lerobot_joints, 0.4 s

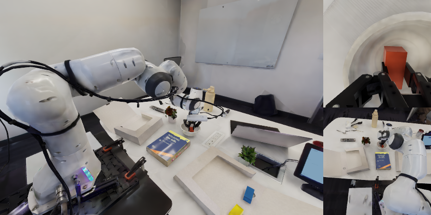R joints -13 78 15 -60 -18 137 -40, 735 -26 31, 1 4 -100, -68 74 2, 30. Camera -16 -464 644, 63 64 -44, 70 -71 -2
{"j1.pos": -12.8, "j2.pos": 78.5, "j3.pos": 14.9, "j4.pos": -60.3, "j5.pos": -17.9, "j6.pos": 137.4, "j7.pos": -40.0, "grip.pos": 34}

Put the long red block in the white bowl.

{"j1.pos": -11.8, "j2.pos": 79.1, "j3.pos": 14.1, "j4.pos": -58.6, "j5.pos": -18.9, "j6.pos": 135.7, "j7.pos": -39.7, "grip.pos": 0}
